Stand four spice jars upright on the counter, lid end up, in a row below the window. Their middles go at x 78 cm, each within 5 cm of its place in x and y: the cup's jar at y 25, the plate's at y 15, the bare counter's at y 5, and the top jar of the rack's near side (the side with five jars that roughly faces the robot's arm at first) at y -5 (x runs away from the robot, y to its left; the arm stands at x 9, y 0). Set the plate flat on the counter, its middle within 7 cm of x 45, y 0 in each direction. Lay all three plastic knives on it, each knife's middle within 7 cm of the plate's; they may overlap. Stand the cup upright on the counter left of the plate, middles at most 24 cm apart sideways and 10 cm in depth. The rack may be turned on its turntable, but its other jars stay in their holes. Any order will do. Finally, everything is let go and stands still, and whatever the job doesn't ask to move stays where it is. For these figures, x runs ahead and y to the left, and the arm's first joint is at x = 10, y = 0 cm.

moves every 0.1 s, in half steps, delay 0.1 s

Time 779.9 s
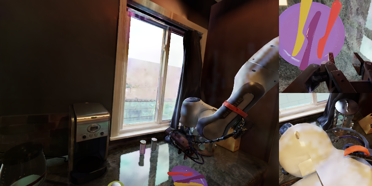C505 R573601402506597523452482586043e628466318

R570420521524460485520
R571420523524460482510
R571422523524462482500
R570422521523462481500
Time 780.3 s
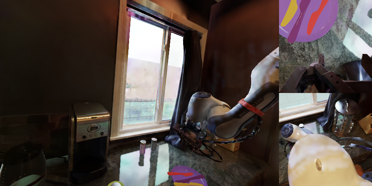C505 R580590408507592538435476572068e636466308

R568424523525462480500
R566424524525462480500
R564424523524464478500
R562426524525464477500
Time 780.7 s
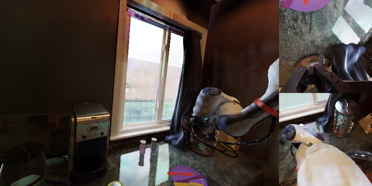C505 R589579415509586551421475556068e641468298

R560426526525464477500
R560428526524464475500
R560428526524466475500e527524439
R558428525525466472500e522524442
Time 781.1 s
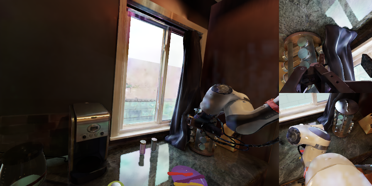C505 R596568421509576564410479539068e643470290

R557430528525468472500
R557430528523470471500
R562434532523472471500
R564436538523474471500
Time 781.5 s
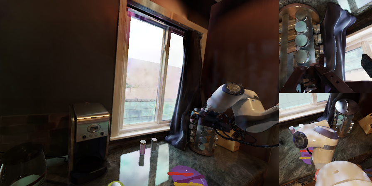C505 R604558426509566575403488522068e644472285

R572450545519480474500
R575462549513486481500
R576484554507492490500
R573504556502494496500
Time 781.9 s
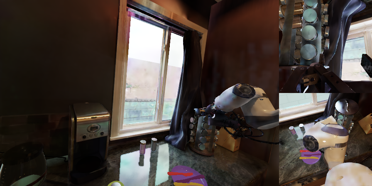C505 R614550432509557582401499512068e642472283

R550512545
R544516544
R538514542
R536510540
